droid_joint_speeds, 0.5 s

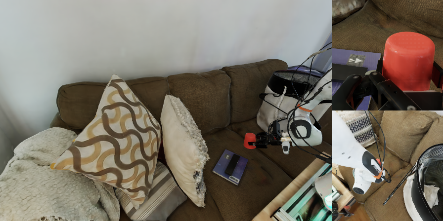R joints -55 62 8 -121 101 128 -3, 419 -179 129, 73 43 -53, 49 -87 -3, 67. Camera 85 724 881, 68 -45 -58, -52 -85 6

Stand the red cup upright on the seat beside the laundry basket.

[0.04, -0.11, -0.02, -0.07, -0.05, 0.05, 0.10, 0.69]
